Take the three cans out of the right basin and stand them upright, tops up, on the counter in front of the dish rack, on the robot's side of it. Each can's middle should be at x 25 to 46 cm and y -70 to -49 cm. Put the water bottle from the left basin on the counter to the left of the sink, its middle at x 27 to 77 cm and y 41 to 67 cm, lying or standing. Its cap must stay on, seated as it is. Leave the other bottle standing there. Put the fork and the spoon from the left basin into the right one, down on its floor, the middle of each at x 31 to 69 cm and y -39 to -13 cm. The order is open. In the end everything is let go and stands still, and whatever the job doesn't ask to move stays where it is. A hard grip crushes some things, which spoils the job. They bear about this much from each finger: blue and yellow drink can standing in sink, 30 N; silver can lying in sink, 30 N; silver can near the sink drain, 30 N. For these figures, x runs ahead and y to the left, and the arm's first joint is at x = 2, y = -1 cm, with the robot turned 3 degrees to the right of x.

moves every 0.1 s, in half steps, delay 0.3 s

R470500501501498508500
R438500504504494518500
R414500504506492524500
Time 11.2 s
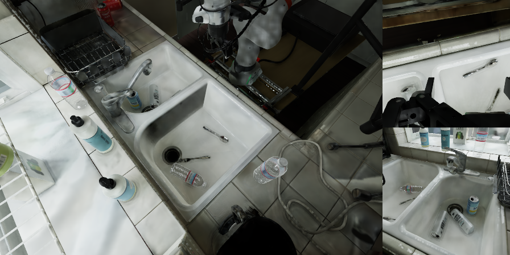C563 R528640413518598502550492414088e611567485

R398504507508492527500
R391508507508492527500
R388510509506492528500
R388514509505494526500
R388520509503494525500
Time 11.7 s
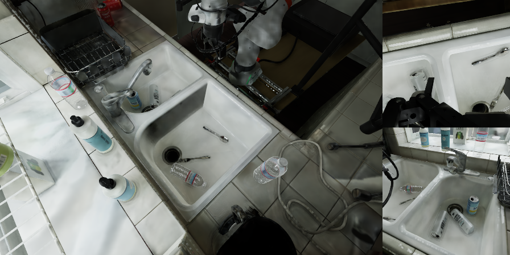C563 R516641413504600504553501415088e609565483

R390524510503496525500
R393532511500498524500
R397538514499498522500
R399542515497498523500
R401548514496500521500
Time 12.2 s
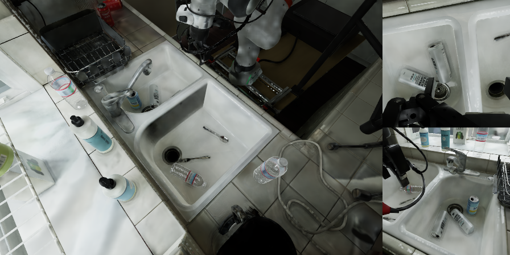C563 R496645413486599504553511416088e604560476

R403550513495500522500
R405552512494502520500
R407556513494504520500
R409560513493504519500
R411562512491506519500
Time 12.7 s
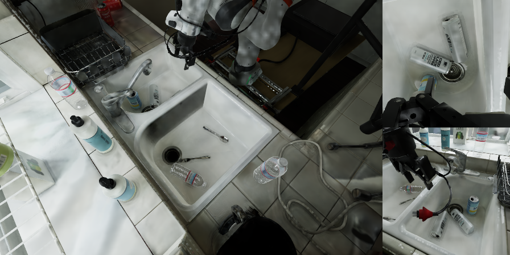C563 R480652414474597501550514415088e597556470

R413564511490508518500
R415568512488508517500
R415568512488510517500
R417572511487512515500
R418574508485512516500
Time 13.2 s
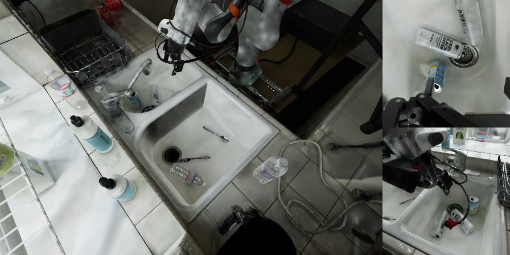C563 R464664416462592494546513412088e582551461

R420576508484512514500
R417576507484512514500
R413576506484512514500
R409574504483512512500
R404570495485510511500
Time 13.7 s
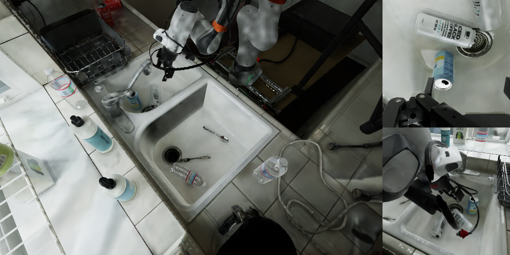C563 R453676417454588489540509409088e565551454

R398564489485508511500
R400556484486508508500
R418542484488506508500
R426530481492504506500
R434518480494502505500
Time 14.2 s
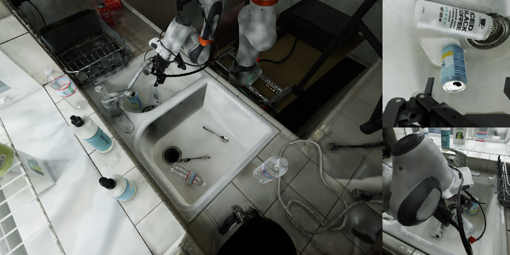C563 R440687418448584484534504406088e543555448

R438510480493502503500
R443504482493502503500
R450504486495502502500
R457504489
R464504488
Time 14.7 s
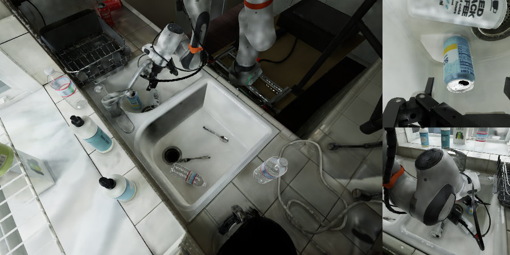C563 R430692416446582483533502406088e532561445

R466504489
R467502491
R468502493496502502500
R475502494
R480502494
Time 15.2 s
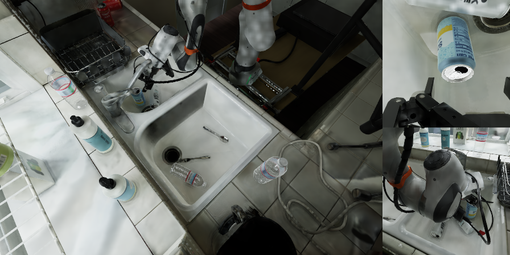C563 R425693414445582482533501405088e528563445

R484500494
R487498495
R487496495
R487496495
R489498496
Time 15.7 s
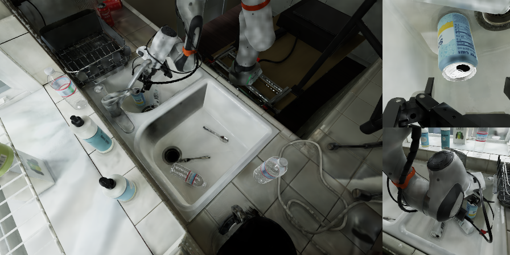C563 R424693414445582482532501405088e527564445

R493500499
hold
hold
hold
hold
